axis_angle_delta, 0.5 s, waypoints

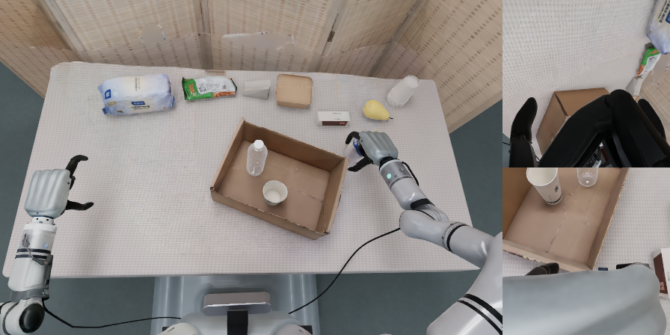R 484 -323 150, 0 49 -87, 100 0 -1, 76, tips -3 89 131, -12 150 143, -18 80 87, -32 84 75, -49 86 65. L 358 386 230, 42 -54 -73, 89 10 44, 103, tips 26 68 140, 39 159 143, 31 82 79, 47 86 69, 60 82 57. Camera 148 4 969, 33 -4 -94, 2 -100 4

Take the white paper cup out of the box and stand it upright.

right position: -9.1 17.8 -1.6; rotation: 0.08 -0.03 1.00 11.5; gripper: 8.3; index: 0.0 0.0 0.0
